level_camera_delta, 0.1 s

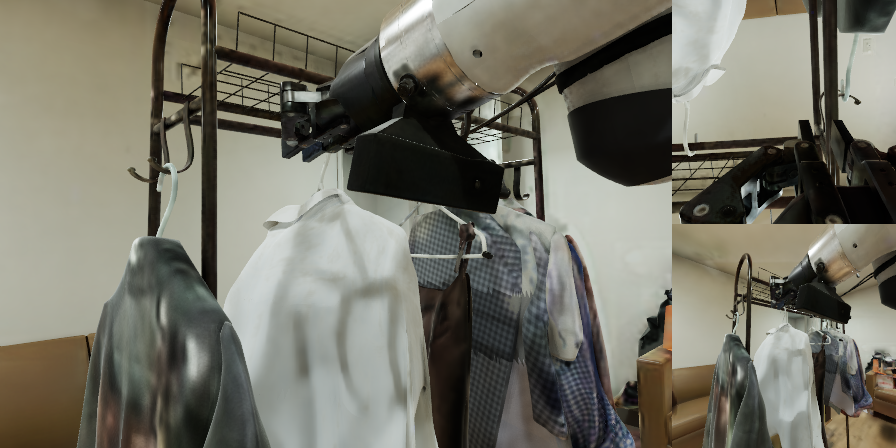R -34 -95 448, -58 17 80, -81 -8 -58, 20. Camera 803, 0 -4 100, 100 2 0

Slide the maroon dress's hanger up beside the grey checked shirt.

R500480502505501499499
